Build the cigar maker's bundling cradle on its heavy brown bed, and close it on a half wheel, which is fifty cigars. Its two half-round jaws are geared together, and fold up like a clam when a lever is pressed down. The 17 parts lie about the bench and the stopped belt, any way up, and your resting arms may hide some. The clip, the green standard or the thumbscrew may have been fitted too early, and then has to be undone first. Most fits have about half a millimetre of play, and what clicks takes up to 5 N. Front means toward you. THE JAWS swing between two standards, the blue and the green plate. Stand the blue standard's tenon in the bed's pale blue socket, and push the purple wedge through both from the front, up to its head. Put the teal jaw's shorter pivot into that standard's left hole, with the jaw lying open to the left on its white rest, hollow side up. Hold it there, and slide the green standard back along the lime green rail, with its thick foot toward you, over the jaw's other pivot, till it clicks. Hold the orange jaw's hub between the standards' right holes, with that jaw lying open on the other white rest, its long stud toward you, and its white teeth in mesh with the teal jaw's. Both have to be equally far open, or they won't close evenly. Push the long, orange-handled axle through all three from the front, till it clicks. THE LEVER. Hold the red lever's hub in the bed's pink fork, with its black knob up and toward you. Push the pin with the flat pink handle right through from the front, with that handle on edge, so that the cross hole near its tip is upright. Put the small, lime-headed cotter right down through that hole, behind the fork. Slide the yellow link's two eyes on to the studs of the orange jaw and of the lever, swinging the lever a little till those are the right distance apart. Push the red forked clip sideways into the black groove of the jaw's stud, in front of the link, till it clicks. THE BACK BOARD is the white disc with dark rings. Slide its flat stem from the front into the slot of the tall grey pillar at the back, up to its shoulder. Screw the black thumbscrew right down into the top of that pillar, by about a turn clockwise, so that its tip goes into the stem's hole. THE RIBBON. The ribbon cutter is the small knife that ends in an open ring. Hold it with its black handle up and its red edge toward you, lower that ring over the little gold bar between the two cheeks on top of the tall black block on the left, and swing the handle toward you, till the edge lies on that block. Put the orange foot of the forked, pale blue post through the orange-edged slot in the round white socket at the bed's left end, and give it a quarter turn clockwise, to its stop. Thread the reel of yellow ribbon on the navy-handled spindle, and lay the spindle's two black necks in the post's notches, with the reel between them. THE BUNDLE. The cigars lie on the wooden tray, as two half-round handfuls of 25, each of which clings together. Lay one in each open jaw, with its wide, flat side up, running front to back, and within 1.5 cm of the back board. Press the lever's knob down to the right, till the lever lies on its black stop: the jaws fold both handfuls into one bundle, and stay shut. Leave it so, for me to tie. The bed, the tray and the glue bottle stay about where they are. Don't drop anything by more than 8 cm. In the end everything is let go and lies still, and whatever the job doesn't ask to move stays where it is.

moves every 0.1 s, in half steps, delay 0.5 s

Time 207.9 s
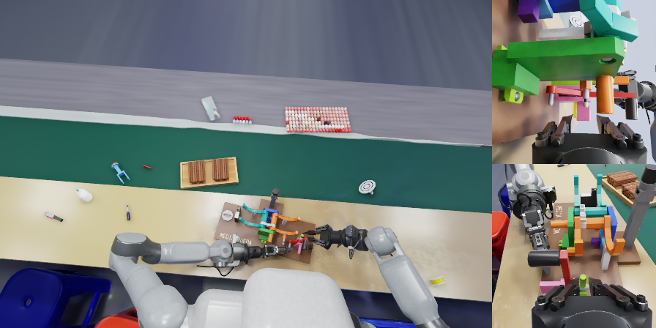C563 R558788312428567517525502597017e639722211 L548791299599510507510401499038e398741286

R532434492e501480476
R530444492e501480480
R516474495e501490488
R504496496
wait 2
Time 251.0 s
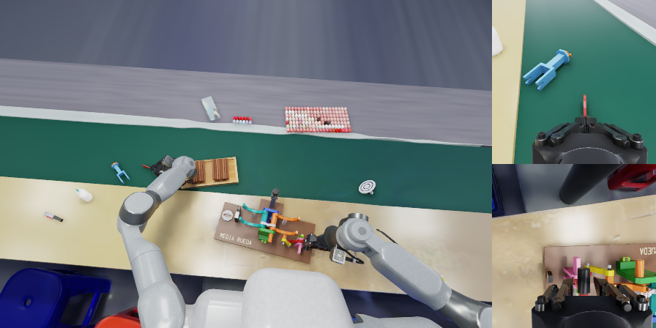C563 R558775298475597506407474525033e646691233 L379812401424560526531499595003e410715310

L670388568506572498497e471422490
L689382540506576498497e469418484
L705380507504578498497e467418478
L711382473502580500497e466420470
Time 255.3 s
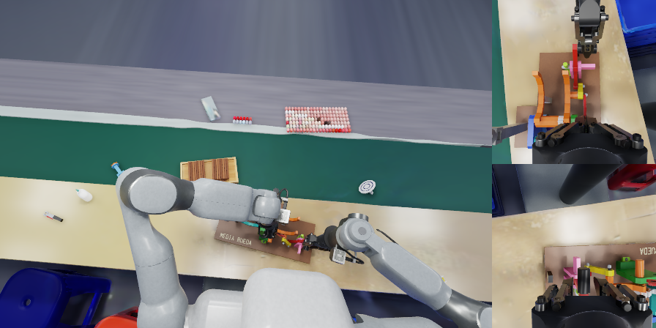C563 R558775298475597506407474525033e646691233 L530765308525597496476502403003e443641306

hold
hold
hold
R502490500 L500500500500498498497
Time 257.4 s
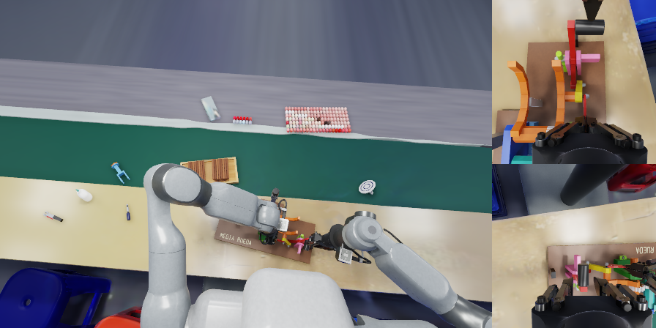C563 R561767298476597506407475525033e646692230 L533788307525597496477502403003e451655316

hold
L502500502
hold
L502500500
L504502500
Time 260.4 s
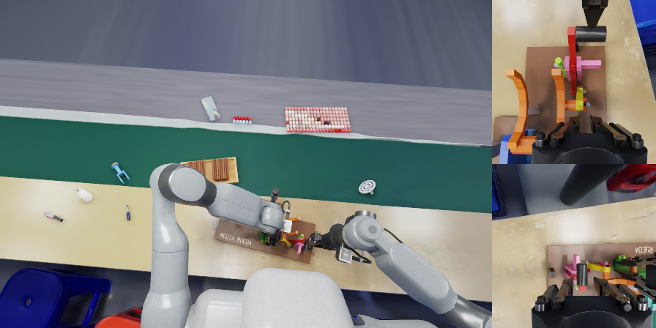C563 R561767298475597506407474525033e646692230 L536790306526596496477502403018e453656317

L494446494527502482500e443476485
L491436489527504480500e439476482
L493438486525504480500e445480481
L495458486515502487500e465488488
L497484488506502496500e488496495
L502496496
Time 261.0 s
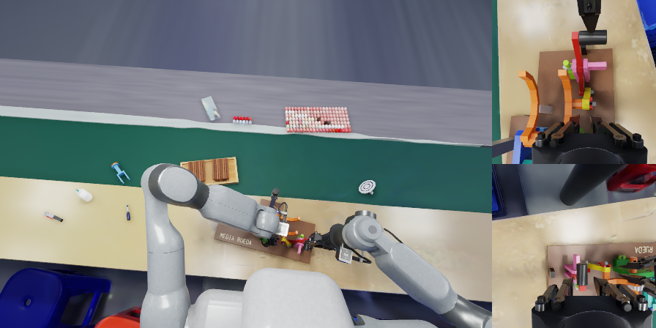C563 R561767298475597506407474525033e646692230 L536785309532594507478515404018e447654315

hold
hold
hold
L502500502e500500500
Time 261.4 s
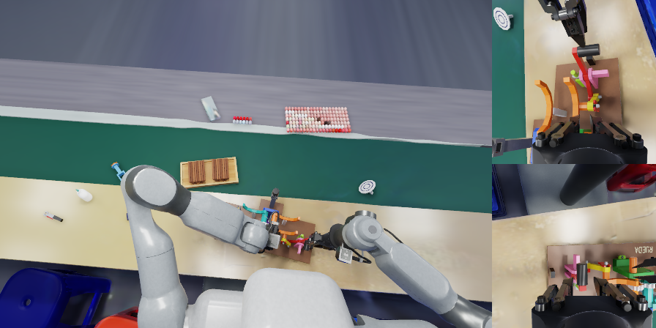C563 R561767298475597506407474525033e646692230 L534775307543588520480531407018e438651313

L505498510504502498500e500502500
L511492523508502496500e498502500
L518488537512502495500e498504502
L525482549518504493500e498504502
L532476558521506491500e498504502
L534470564523508489500e496504502
L539462574527508486500e496506502
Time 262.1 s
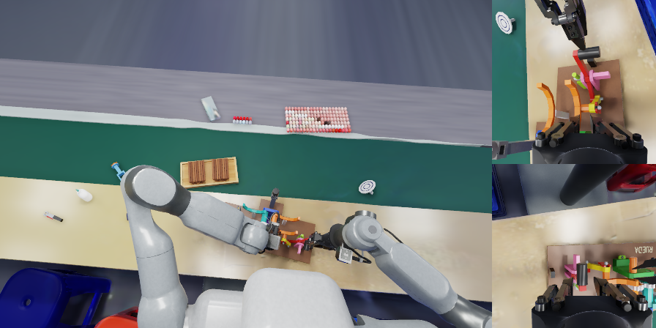C563 R561767298475597506407474525033e646692230 L535774308544587522479534408018e438651313

L541454580531508486500e496506502
L543448581533510486500e496508504
L547438583537510484500e496508504
L549428583539512484500e496510504
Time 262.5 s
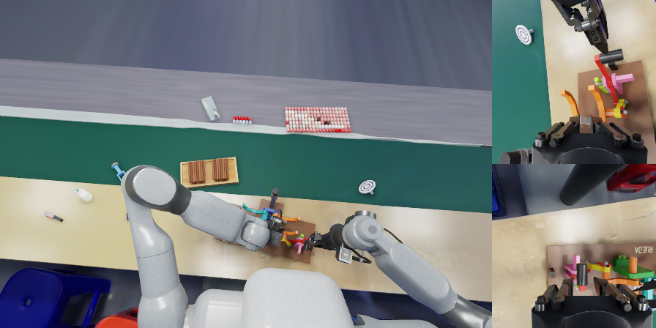C563 R561767298475597506407474525033e646692230 L541769318550581531477547415018e438652313

L549422579541514483500e496510504
L547412577543514481500e494510504
L546408569545514483500e496510504
L542404562547514483500e496512504
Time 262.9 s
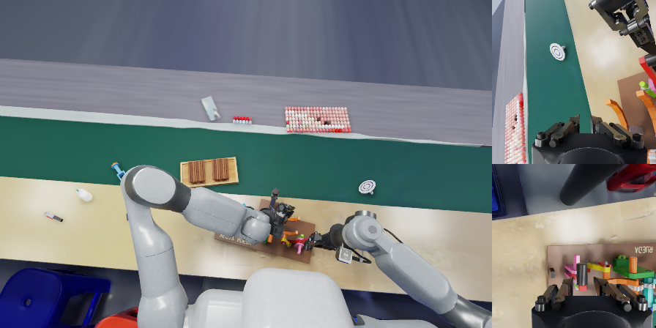C563 R561767298475597506407474525033e646692230 L550759334560566544477568430018e437653313

L541398552549516483500e496512504
L539396542549518483500e494510504
L536398532549520485500e494510504
L529402520549520487500e494512504
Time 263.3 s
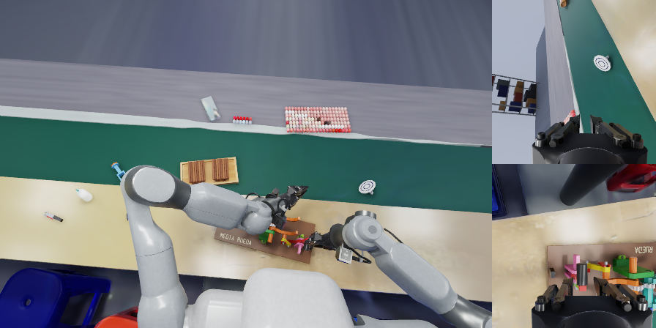C563 R561767298475597506407474525033e646692230 L561742349573542554481588457018e436654314

L525408509551520487500e494512504
L522414497551522489500e494512504
L517426485550522491500e494512504
L513436477550522493500e494512504
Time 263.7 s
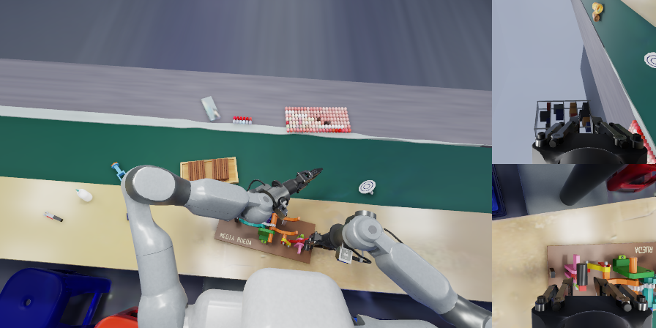C563 R561767298475597506407474525033e646692230 L570720357584512553489599494018e436656315

L510450467550524495500e494512504
L506462464548524497500e494512504
L502476462546524499500e494512504
L497488458546524501500e494512504
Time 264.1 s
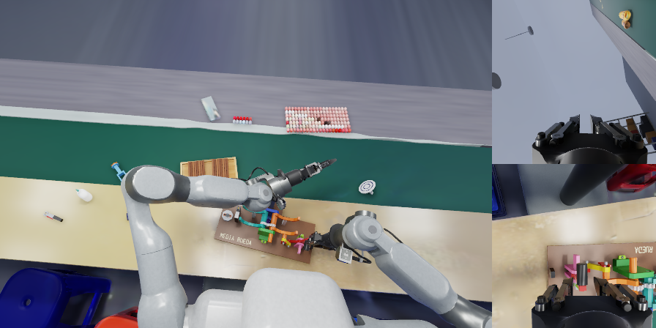C563 R561767298475597506407474525033e646692230 L576701356592487537500595532018e435659316

L493502458544524503500e494512502
L489514459542524505500e494512502
L486526461540524506500e496512502
L482534465539522508500e496510502
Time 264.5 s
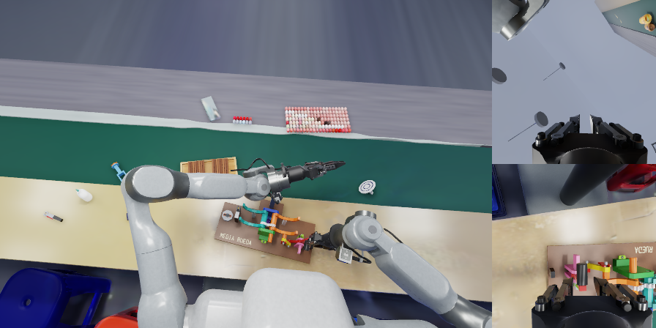C563 R561767298475597506407474525033e646692230 L578691347596475512512577563018e434661316

L478546471537520510500e494510502
L476552475535520512500e494510502
L475558482533518512500e496510502
L473556488529516512500e496508502
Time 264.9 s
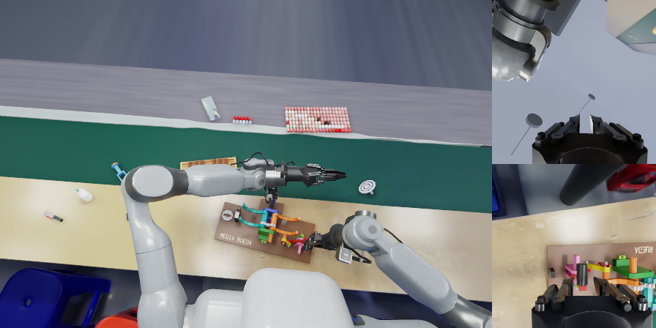C563 R561767298475597506407474525033e646692230 L577692338597477489523556579018e433663317

L471558492527516514500e496508502
L470558496525514514500e496508502
L472552500523512513500e496508502
L472548502519510511500e498506502
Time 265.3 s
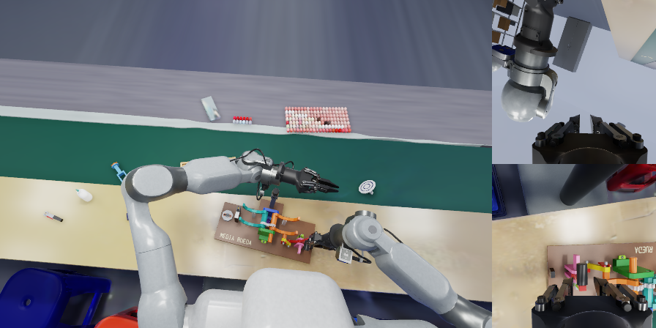C563 R561767298475597506407474525033e646692230 L572702329593492465536533588018e432665317

L476542503515510509500e498506502
L478538505513508509500e498506502
L482532507510504507500e498504500
L486522505508504505500e498502500
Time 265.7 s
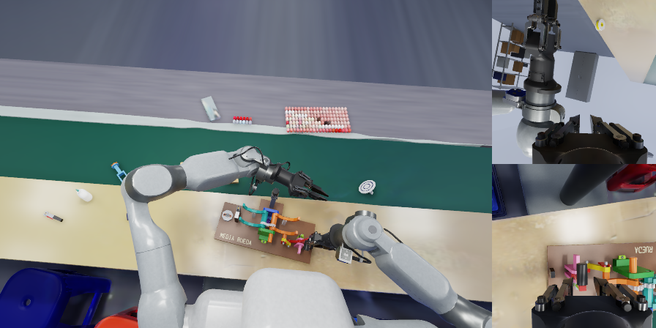C563 R561767298475597506407474525033e646692230 L566714326589509454544519588018e431666318

L490514505e498502500
L496506504e500502500
hold
hold
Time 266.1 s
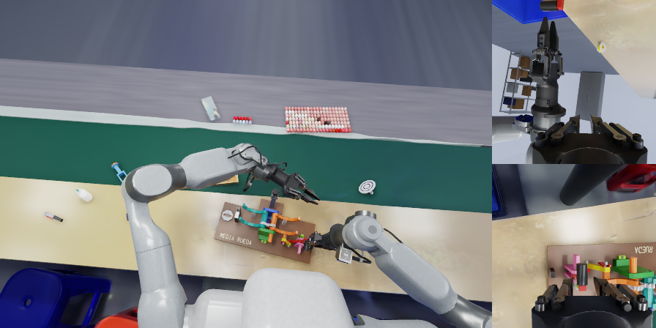C563 R561767298475597506407474525033e646692230 L562722326584519450549513586018e431667318

hold
hold
hold
L498506500502502502500e500500500
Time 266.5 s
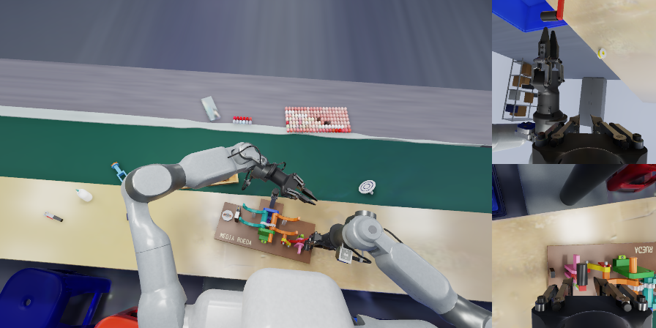C563 R561767298475597506407474525033e646692230 L560724326583522449550512586018e431667318

L496514494506506506500e504500502
L491526489513512509500e508498502
L487536483519518515500e512496501
L481548487525520518500e516494503
L474554494531524522500e518494503
L466560504534526526500e520494503
L463560518536524528500e522494503
L458560533540522530500e524492503
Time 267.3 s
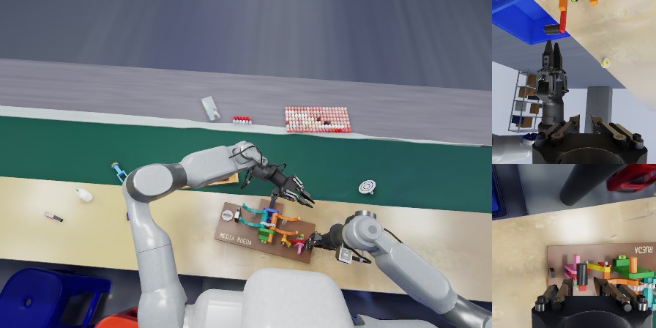C563 R561767298475597506407474525033e646692230 L558729325578531446555509583018e432667318

L455554545540522532500e524492503
L453546557540520532500e526494502
L456538569538516530500e524494503
L456526573536512528500e522494501
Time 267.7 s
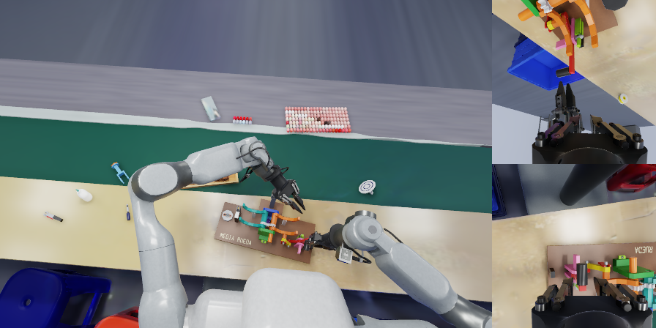C563 R561767298475597506407474525033e646692230 L551742324560556443568502574018e436666319

L462516572534510526500e520494501
L468506568529508522500e518494501
L477500557525504518500e516496501
L483496545519502513500e510496499
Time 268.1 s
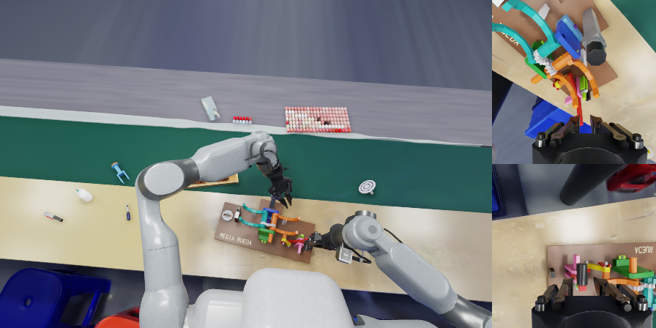C563 R561767298475597506407474525033e646692230 L541754334535583456578500562018e440665319

L491494525510502507500e508496500
L499496510e504498500
L502498502
hold
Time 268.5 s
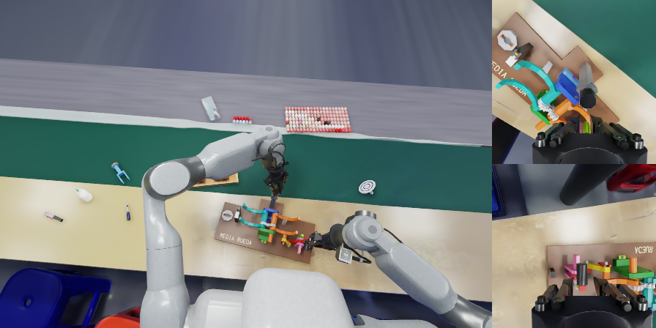C563 R561767298475597506407474525033e646692230 L532758348516595475582501557018e444664319

hold
hold
L502498500500500500528
L502498500500500500528
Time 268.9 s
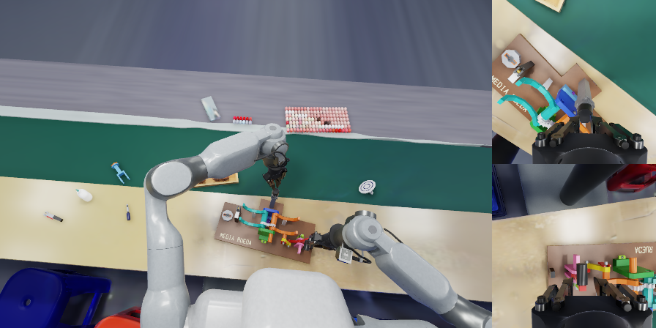C563 R561767298475597506407474525033e646692230 L530758353511598481583501556018e446664319

L502498500500500500519
L500500500500500500505
hold
hold
hold
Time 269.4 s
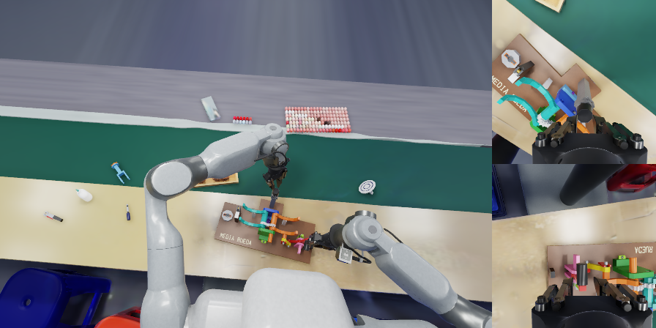C563 R561767298475597506407474525033e646692230 L530757353511598481583501556033e446664319

L500504500
L502510498
L502514498
L500514496
L500514496
L500512496
L500512496
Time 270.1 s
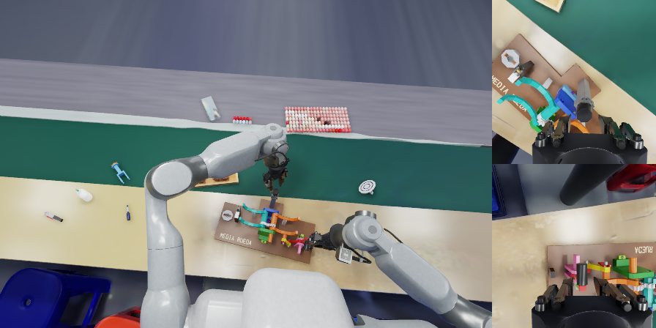C563 R561767298475597506407474525033e646692230 L530758353511598481583501556045e446664319

L500512496
L500514498
L500510498
L500510498
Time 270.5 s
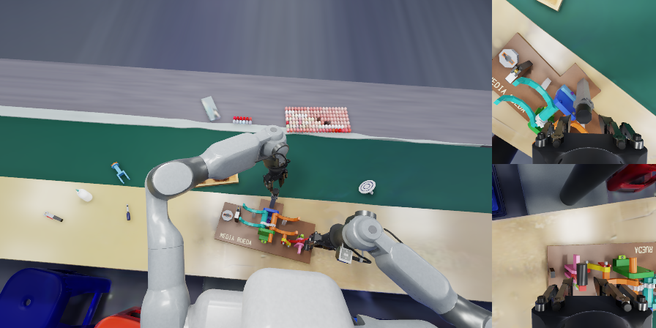C563 R561767298475597506407474525033e646692230 L531760352511598481583501556045e446665320

L502510498
L500514496
L500514496
L500510498
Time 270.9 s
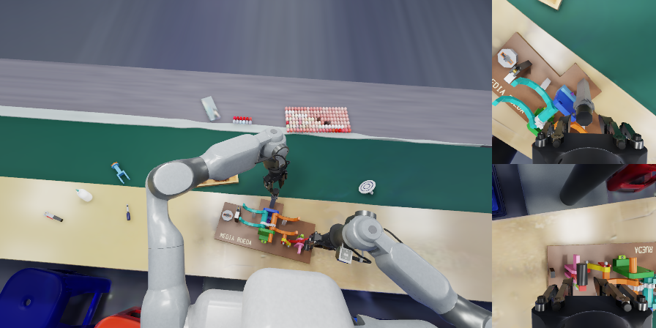C563 R561767298475597506407474525033e646692230 L531762352511598481583501556045e446666320

L500504498
hold
hold
hold
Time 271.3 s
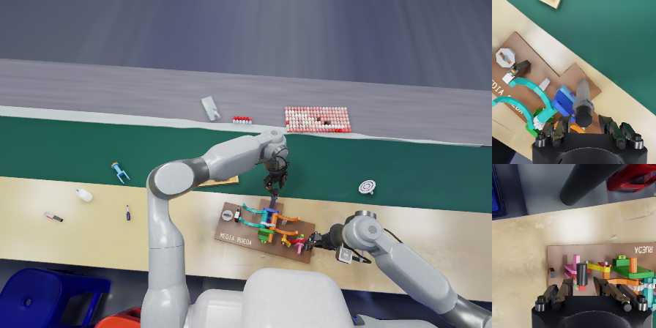C563 R561767298475597506407474525033e646692230 L531763352511598481583501556045e446666320

L498502500500500500460
L498502500500500500460
L500502500500500500465
L500500500500500500475
L500500500500500500475
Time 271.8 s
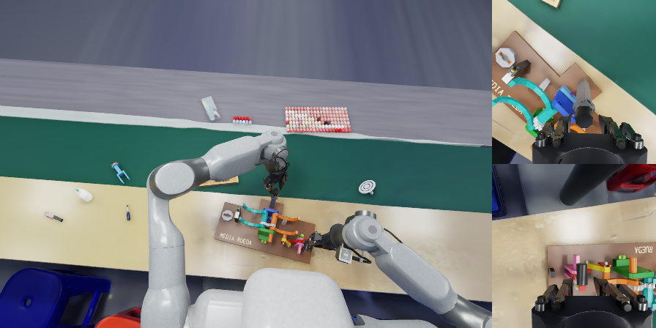C563 R561767298475597506407474525033e646692230 L531764351511598481583501556045e446667320

L500500500500500500475
hold
hold
hold
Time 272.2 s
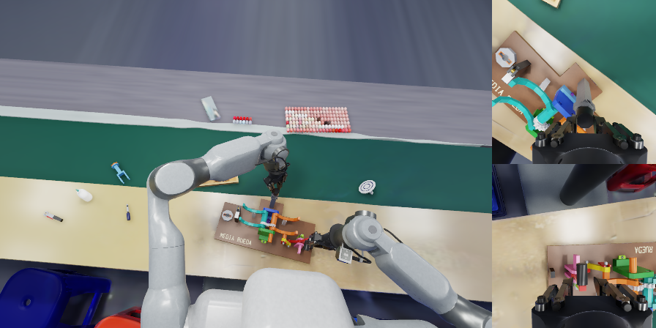C563 R561767298475597506407474525033e646692230 L531764351511598481583501556025e446667320

hold
L500500500500484500490
L500500500500468500490
L500500500500462498490
L500500500500462500490
L500500500500462500490
L500500500500462500490
L500500500502462500490
L500500500502462500490
L500500500500462500490e476510499
